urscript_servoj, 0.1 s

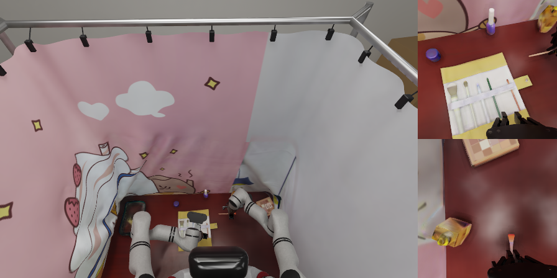R joints 65 107 -131 -46 58 67 134, 419 -108 39, 16 1 -99, -99 -2 -16, 5. L joints -60 -97 155 105 141 76 -268, 293 69 81, 30 -8 -95, -23 -97 0, 17. Camera -56 33 1316, 64 -2 -77, -3 -100 0
servoj([1.1425, 1.8698, -2.2887, -0.7979, 1.0145, 1.1668, 2.3418]) # right
rq_move(237) # right
servoj([-1.0469, -1.6935, 2.7083, 1.8413, 2.4537, 1.3258, -4.6815]) # left
rq_move(184) # left

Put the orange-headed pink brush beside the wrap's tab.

servoj([1.0602, 1.8156, -2.3566, -1.0299, 1.0028, 1.1858, 2.2055]) # right
rq_move(255) # right
rq_move(180) # left
